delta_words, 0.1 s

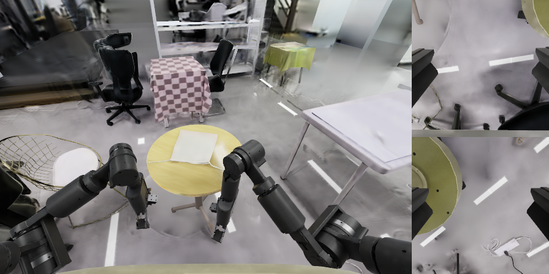R 63 672 300, -1 100 0, 42 0 91, 78. L -227 673 345, 0 100 1, 13 1 -99, 78. Base. Camera 787, 0 63 78, 100 0 0

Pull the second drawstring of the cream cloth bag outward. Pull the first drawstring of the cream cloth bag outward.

R right 0 L right 0 tipaway 0 B510501500
